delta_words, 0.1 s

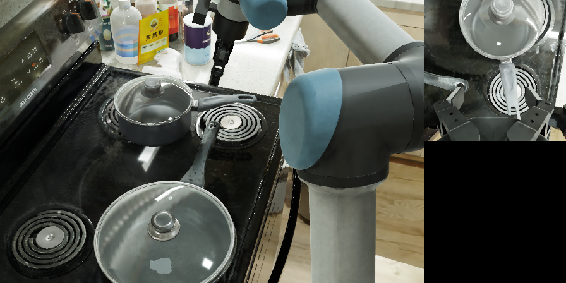R 9 695 1003, -23 97 2, 14 1 99, 85. Camera 944, 0 67 74, 100 0 0

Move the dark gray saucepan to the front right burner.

R right 10 down 9 away 18 ccw 2
